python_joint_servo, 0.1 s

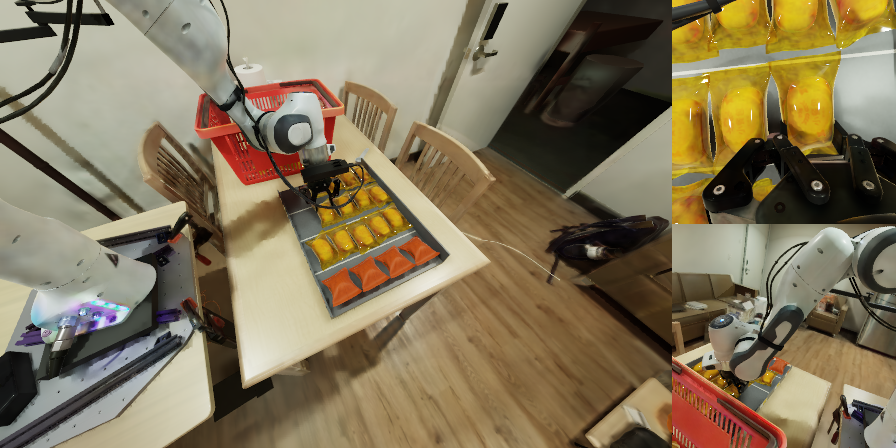R joints 23 38 -16 -115 -14 147 -57, 578 25 38, -2 -31 -95, -99 16 -3, 52. Camera 385 -421 575, 29 53 -80, 88 -48 -1
arm.servo_j([0.404, 0.655, -0.280, -2.010, -0.247, 2.561, -1.002])
arm.gripper.move(0.052)

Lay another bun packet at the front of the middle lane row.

arm.servo_j([0.401, 0.674, -0.272, -1.988, -0.248, 2.558, -1.005])
arm.gripper.move(0.051)
